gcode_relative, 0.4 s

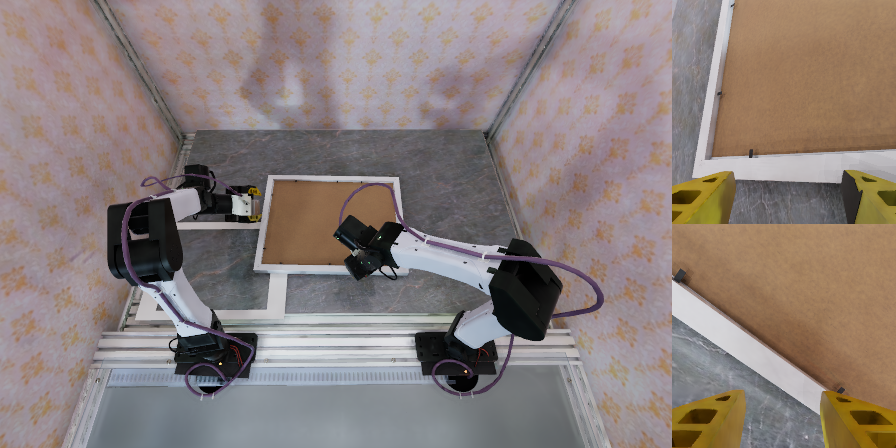R 203 -70 72, 25 10 -96, 58 -81 7, 36. L 397 237 71, 37 -71 -59, -84 1 -54, 54. Camera -112 3 852, 49 0 -87, 0 -100 0

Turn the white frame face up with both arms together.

T1 G91 G1 X4.1 Y27.7 Z4.3 A1.4 B2.5 C28.1 S51.0
T2 G91 G1 X-74.3 Y19.1 Z-13.1 A-4.3 B-26.5 C-4.3 S64.9
